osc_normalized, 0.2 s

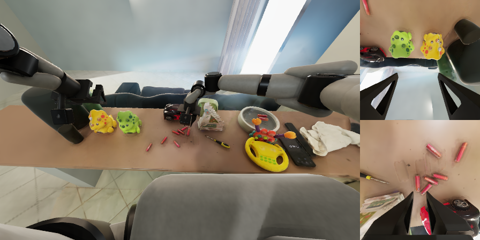R 447 17 58, -17 3 -99, 25 97 -1, 28. L 408 387 228, 46 2 -89, -3 100 1, 90. Base. Camera 64 61 491, 69 -1 -73, 0 -100 0

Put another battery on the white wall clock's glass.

[-0.001, 0.014, 0.002, 0.008, -0.002, 0.002, 0.34, 0.000, 0.000, 0.000, 0.000, 0.000, 0.000, -1.00, 0.000, 0.000, 0.000]
